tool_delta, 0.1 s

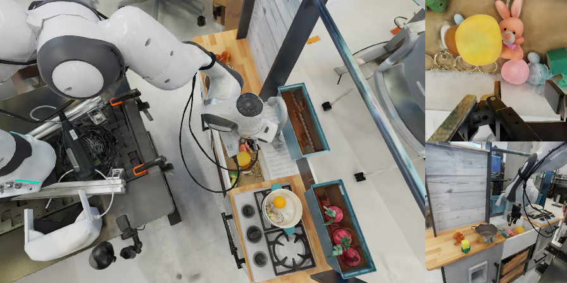R 144 883 301, 15 99 3, -33 2 95, 54. Camera 883, 0 95 32, 100 0 0

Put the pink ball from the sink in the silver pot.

R498498510498498505499
